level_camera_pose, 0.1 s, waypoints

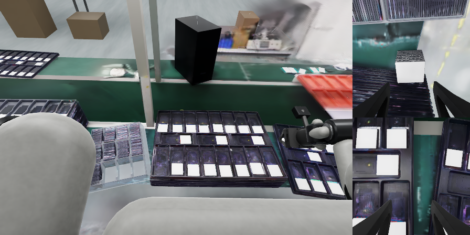R 442 541 403, 1 85 53, 100 0 -1, 47. L -413 617 315, -7 100 -1, 19 0 -98, 51. Base. Camera 656, 1 73 69, 100 -2 0
R610635351501585553600500499047 L397654329493600499519500402051 B500500500

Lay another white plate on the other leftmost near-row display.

R610635351500585553600501500047 L396657329493600499520501402053
